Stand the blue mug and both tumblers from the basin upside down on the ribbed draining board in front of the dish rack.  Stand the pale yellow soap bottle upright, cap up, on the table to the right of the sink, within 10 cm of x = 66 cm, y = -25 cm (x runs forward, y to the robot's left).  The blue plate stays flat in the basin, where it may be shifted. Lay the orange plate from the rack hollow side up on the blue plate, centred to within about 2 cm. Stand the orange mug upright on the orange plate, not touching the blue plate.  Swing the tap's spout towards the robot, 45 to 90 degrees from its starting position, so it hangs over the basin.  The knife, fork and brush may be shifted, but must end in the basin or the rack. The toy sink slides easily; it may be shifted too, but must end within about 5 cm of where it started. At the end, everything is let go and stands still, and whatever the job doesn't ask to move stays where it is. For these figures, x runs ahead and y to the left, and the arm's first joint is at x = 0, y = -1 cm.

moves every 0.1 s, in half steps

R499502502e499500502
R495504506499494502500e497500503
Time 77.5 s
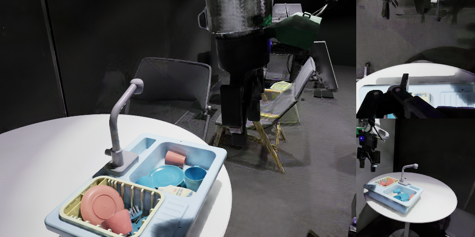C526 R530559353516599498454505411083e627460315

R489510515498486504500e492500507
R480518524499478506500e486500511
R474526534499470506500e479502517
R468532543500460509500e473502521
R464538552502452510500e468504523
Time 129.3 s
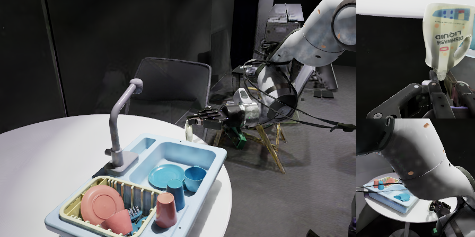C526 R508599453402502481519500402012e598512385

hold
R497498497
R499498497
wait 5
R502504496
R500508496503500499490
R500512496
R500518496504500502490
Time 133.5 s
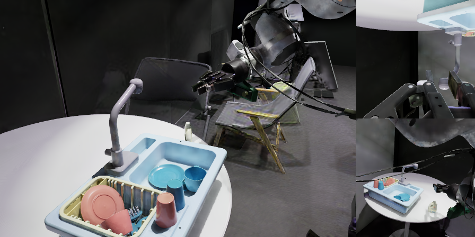C526 R513571447415526455546495411023e599496377

R501492498
R503494499
hold
hold
hold
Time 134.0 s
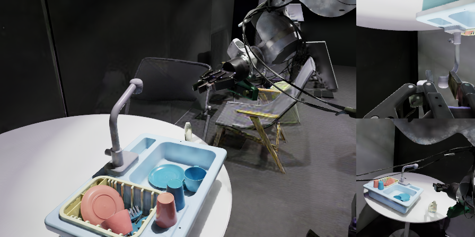C526 R513570447415526455546495411023e600495376

hold
R498502504
R498502504
R497502503
R497502503
R498502504
R498502504
R496504498e500500500
R493510486500496496500e499498497
R491520465500492489500e497492492
R489532442500486480500e497482483
R487538417500482471500e494474473
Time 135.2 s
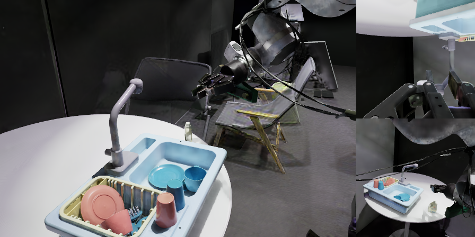C526 R512574442419532451550493413023e599494375

R489542398501478463500e494464464
R492546382504474458500e494456455
R498548372510472454500e494450449
R510548366513468451500e497446444
R519546366520466450500e499444438
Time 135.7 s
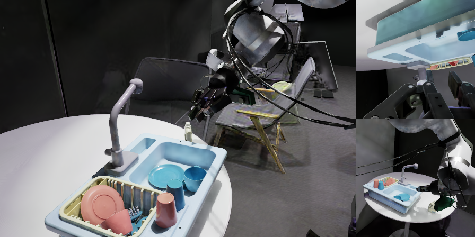C526 R511585420442555439563482424023e597488368

R527542372527462449500e504442434
R532536381535460452500e505442430
R535530393540460454500e509442427
R535522408547458460500e512444424
R531512422551458464500e514446425
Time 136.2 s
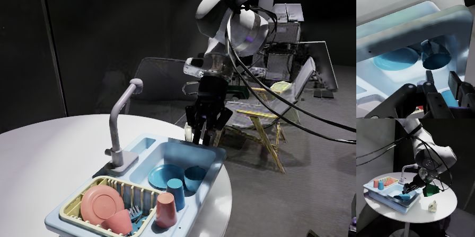C526 R514592400480582446577479440023e597479357

R525502435555456470500e518448425
R517494446555458474500e519452428
R512486455555458481500e522456431
R504482462552462486500e522462436
R499480469548464491500e523466440
